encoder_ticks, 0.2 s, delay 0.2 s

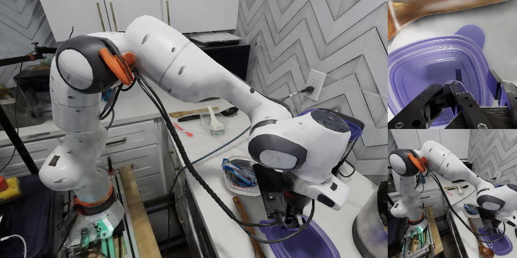R joints -27 17 -13 -108 8 124 -17, 481 -388 44, 1 3 -100, 47 88 4, 37. Camera 119 -564 582, 36 74 -57, 90 -44 -2
1738,2236,1897,818,2138,3464,1851,37

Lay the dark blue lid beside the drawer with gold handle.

1730,2191,1922,756,2118,3517,1635,36
